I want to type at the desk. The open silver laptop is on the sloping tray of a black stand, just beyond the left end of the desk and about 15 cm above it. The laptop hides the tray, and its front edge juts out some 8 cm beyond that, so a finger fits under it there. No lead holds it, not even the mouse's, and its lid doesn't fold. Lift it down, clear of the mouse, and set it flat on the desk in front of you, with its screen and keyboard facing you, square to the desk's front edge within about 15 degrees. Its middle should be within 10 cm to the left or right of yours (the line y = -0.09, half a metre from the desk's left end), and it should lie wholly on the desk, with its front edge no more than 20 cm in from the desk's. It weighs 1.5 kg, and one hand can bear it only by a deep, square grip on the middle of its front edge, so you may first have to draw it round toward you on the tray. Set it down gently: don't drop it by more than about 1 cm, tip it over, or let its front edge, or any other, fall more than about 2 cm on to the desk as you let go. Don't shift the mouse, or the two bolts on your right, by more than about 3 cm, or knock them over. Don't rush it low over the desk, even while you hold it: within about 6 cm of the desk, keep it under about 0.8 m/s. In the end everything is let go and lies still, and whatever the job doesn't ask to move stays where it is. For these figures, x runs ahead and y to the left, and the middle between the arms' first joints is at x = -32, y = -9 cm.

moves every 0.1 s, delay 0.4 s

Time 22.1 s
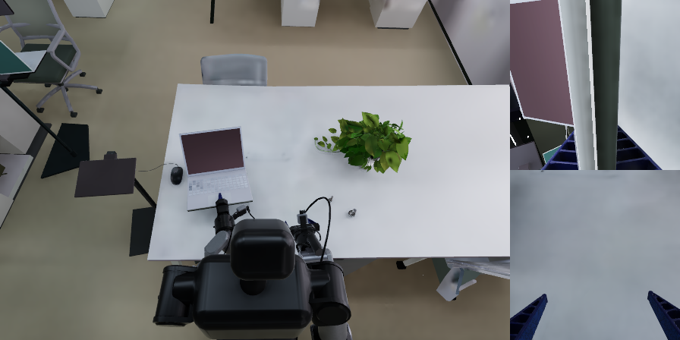C561 R549820359486559579599501516104e564775239 L458811387487536592504593464019e429785272

L532502502499507499490
L533504500499507498490
L531503500500506498490
L528500501500506498490e498497515
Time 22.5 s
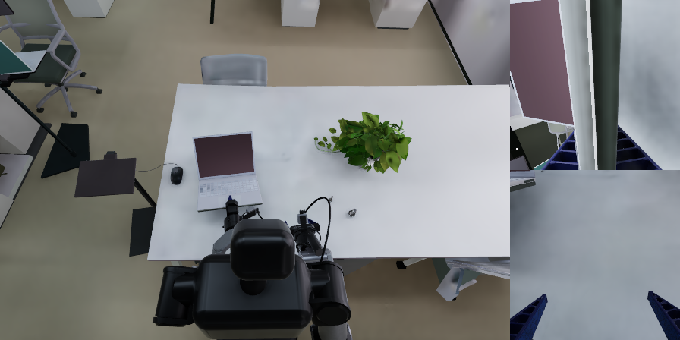C561 R549820359486559579599501516104e564775239 L468815386490543590504590457019e432785277

L527499501500506498490e495496517
L524497503501506499490
L523498502501506498490
L524500500501505498490
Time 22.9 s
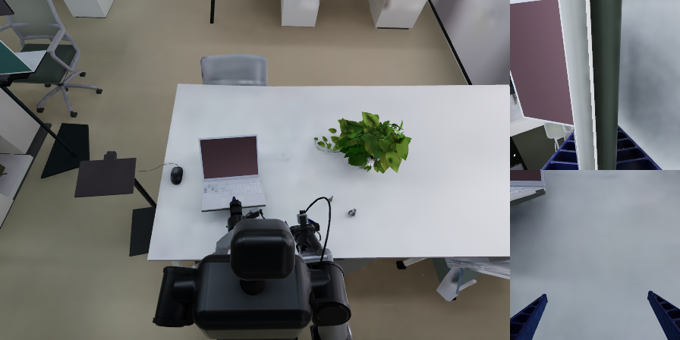C561 R549820359486559579599501516104e564775239 L473819386492546588503589454019e433784280

L525500500501506498490e500497511
L524498501501506498490e497496513
L519495502502505499490
L517496501502504499490
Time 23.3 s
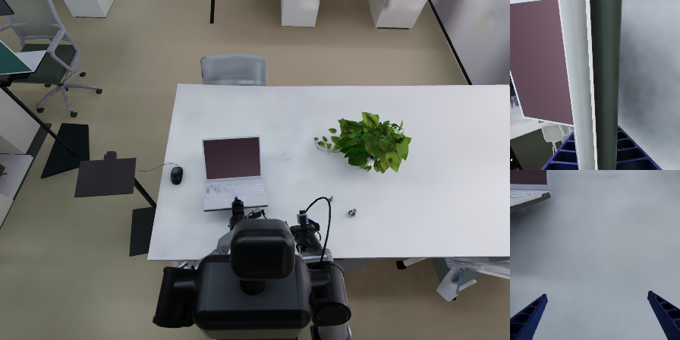C561 R549820359486559579599501516104e564775239 L476820386493548587502588452019e432783285

L517497500502505499490
L518496501502505499490
L518495501502505498490
L512496501502503499490
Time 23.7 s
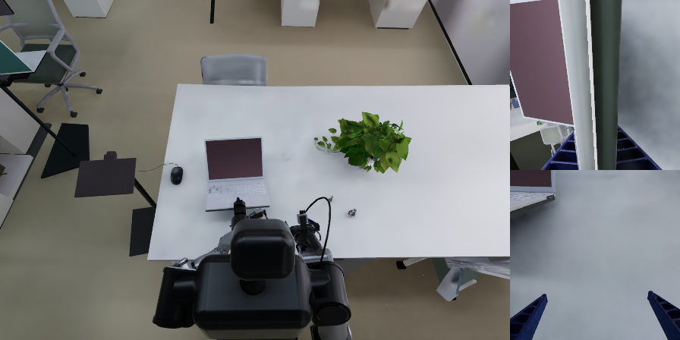C561 R549820359486559579599501516104e564775239 L478821386494549587502587451019e431782288

L506497501
L504498500
L503500500
hold
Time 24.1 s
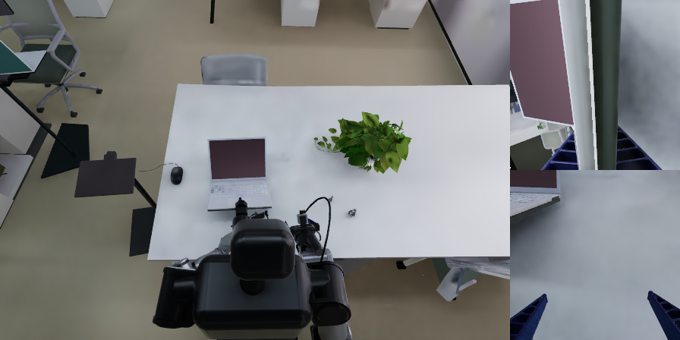C561 R549820359486559579599501516104e564775239 L481820386497548588501588452019e432783288

hold
hold
hold
L500502500
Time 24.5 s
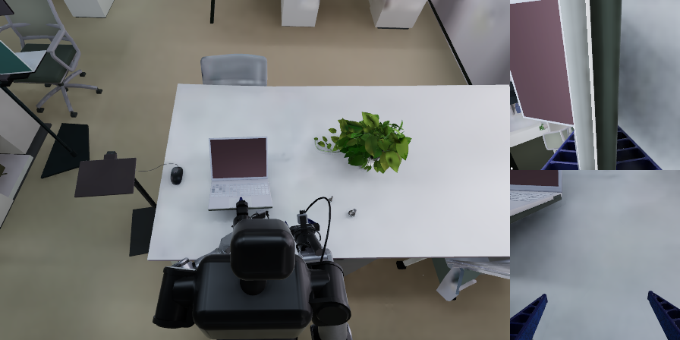C561 R549820359486559579599501516104e564775239 L482820386498547588501588453019e432783288

L500505500
L500505499
L500505499e495497507
L500506500e495496509
L498506500
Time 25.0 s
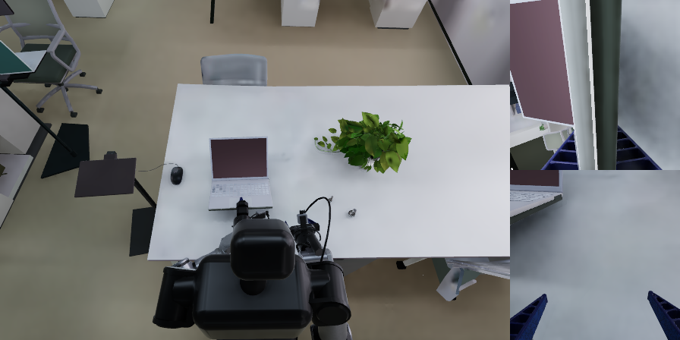C561 R549820359486559579599501516104e564775239 L482820386498547588501588453019e432783288

L497508499
L498509499
L498507499
L499505499e496497507
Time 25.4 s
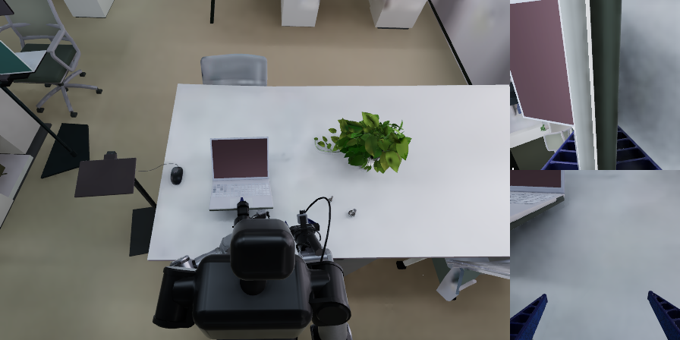C561 R549820359486559579599501516104e564775239 L483822386498546589501589454019e431782290

L499506500e496497508
L497506500
L496508499
L497508499
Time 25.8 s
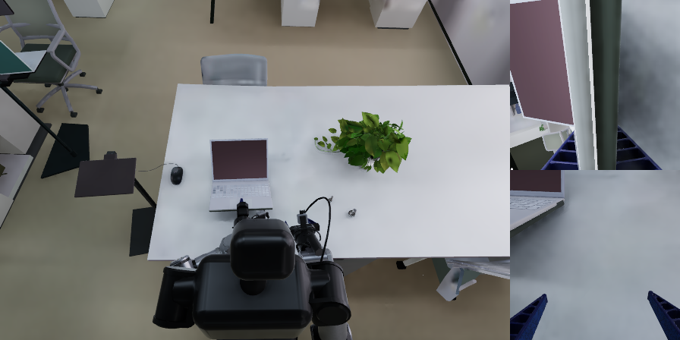C561 R549820359486559579599501516104e564775239 L482824386498547588501588453019e431782290

L500500500500500500490
L500500500
hold
hold
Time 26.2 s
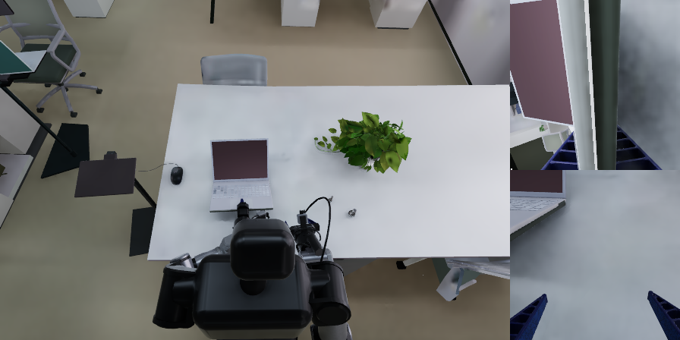C561 R549820359486559579599501516104e564775239 L483825386499546589502589454019e431781292

hold
L499504498497500500514
L499507497495500500511
L499512493492500500527
L498520487488499500520
L497525481487499499512
L498528477487499499500e496499502
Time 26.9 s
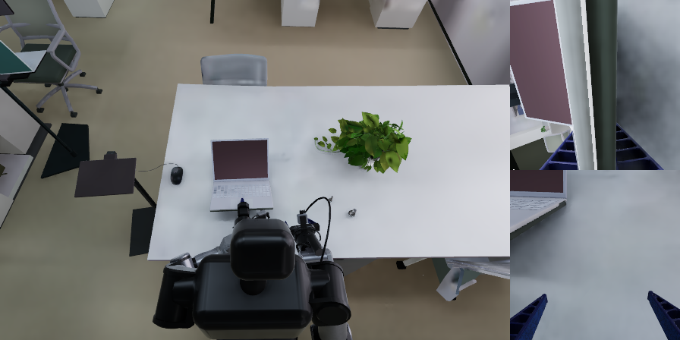C561 R549820359486559579599501516104e564775239 L483824387499546589500589454025e431781292

L497531473486499499500e495499501
L497527473487499500500
L498522472490499500500
L498519471491499500500
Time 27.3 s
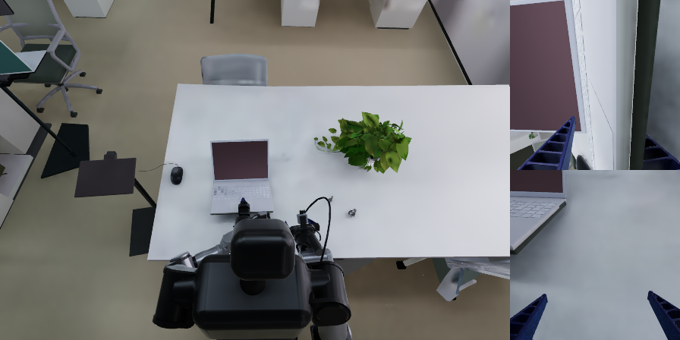C561 R549820359486559579599501516104e564775239 L484829383500557582500582443049e431781293

L499515473493499500500
L498513475495499500500
L498512475497500500500e493501494
L497510476497500500500e493500495
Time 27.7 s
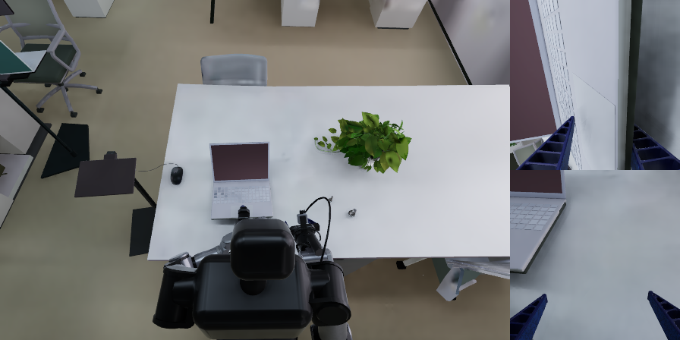C561 R549820359486559579599501516104e564775239 L484835375499566575501575434051e430781293

L497508476497500501500
L498508475497499501500
L496506476496499501500
L494503478496499501500
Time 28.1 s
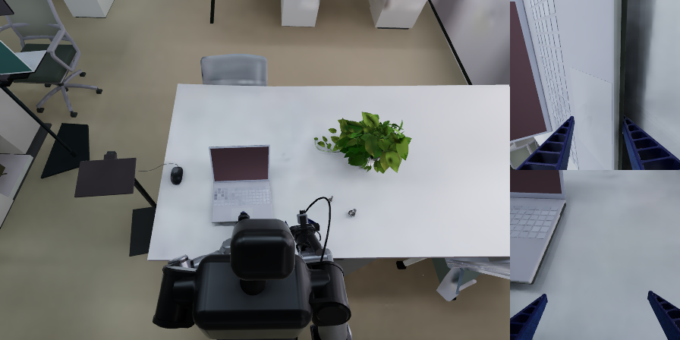C561 R549820359486559579599501516104e564775239 L484836368500568574501573432051e428781290

L484492480496500501500
L476481481496500501500
L484491485496499500500
L495506489496499500500
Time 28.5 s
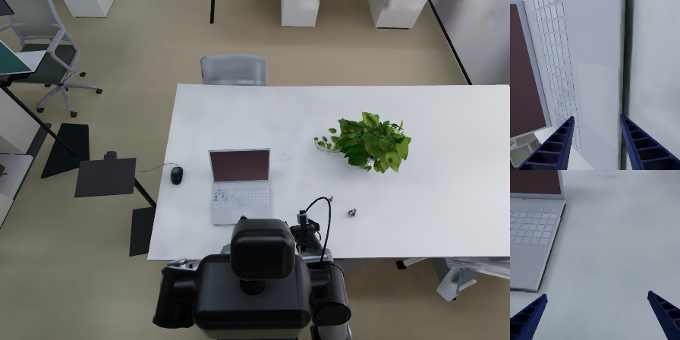C561 R549820359486559579599501516104e564775239 L484834362500567574501574433051e426782287

L496513490495499501500
L496513490495499501500
L496513490495500500500
L497513490495500500500
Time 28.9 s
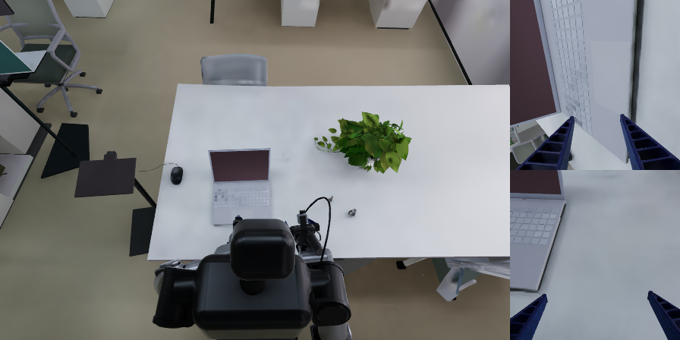C561 R549820359486559579599501516104e564775239 L479825360500567575501575433051e421781286

L497508494
L498505496
L499504497
L499502498
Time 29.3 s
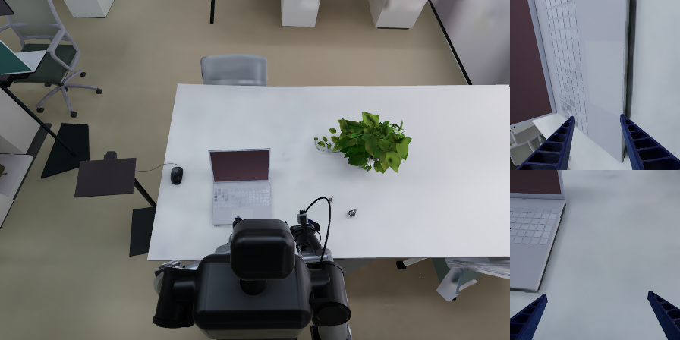C561 R549820359486559579599501516104e564775239 L479827358500569573501573431051e421781286

hold
hold
hold
hold
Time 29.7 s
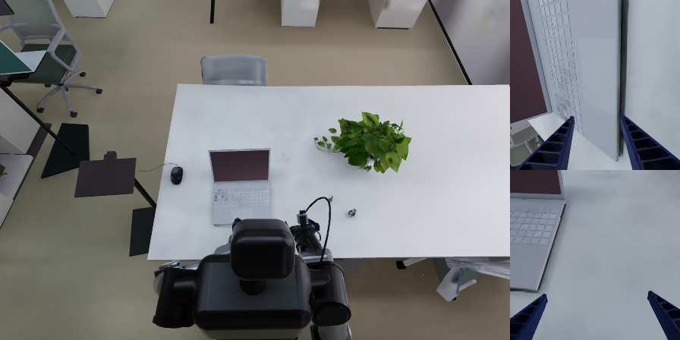C561 R549820359486559579599501516104e564775239 L478828357499570572501572430051e421781285

hold
hold
hold
hold
